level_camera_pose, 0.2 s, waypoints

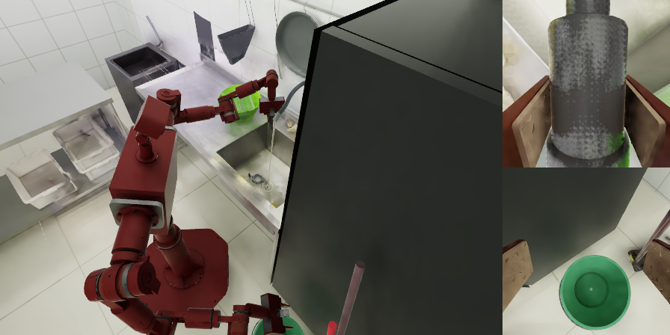R 156 1281 242, 69 72 4, 8 -2 -100, 74. L 123 1028 1232, 6 100 -7, -100 6 -3, 38. Base. Camera 1360, 0 77 64, 100 0 0
R539820311569572504508498400074 L531757558506600493400506497038 B500500500

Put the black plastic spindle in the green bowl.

L527747566506600493400506497025 B499500501
